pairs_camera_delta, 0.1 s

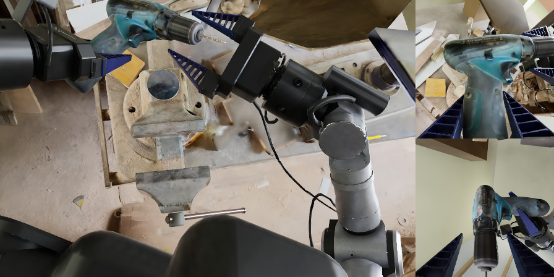R -35 -165 555, -87 -49 8, -49 86 -14, 72. L -152 -144 574, 62 -27 74, 76 45 -47, 57. Camera 859, 11 -22 -97

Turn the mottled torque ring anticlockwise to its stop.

R: position x=-17 y=-9 z=-5 rotation rx=+0.1 ry=-0.2 rz=+0.0 grip=-1 | L: position x=+0 y=+0 z=+0 rotation rx=+0.0 ry=+0.1 rz=+0.0 grip=-41
